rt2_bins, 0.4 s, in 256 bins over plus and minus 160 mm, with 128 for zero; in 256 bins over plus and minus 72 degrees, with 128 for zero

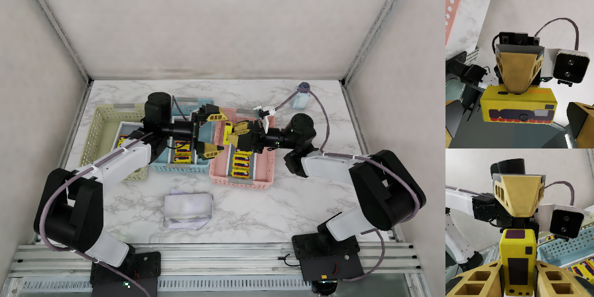R 280 -31 252, 15 99 8, 89 -10 -44, 25. L 282 -12 253, -12 -99 -11, 45 -15 88, 93. Camera -118 41 856, 50 -7 -86, -11 -99 1

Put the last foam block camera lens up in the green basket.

0 128 128 127 128 128 128 217 128 128 128 128 128 128 0
